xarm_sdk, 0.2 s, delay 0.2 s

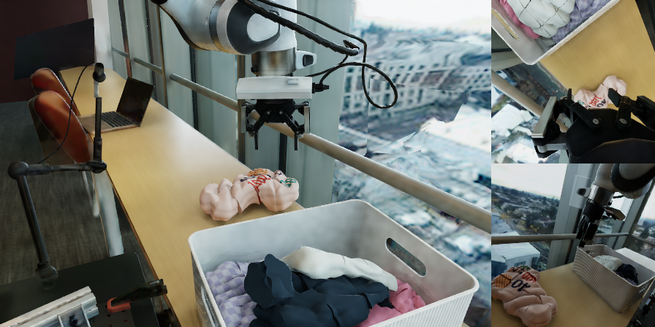R 643 244 249, 10 7 -99, -84 54 -5, 81. Camera 295 -420 527, 35 85 -39, 92 -38 0
arm.set_servo_cartesian([643.0, 243.6, 248.9, -177.3, 6.7, -122.4])
arm.set_gripper_position(785)

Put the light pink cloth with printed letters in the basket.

arm.set_servo_cartesian([662.9, 321.8, 246.2, -174.8, 8.7, -118.8])
arm.set_gripper_position(782)
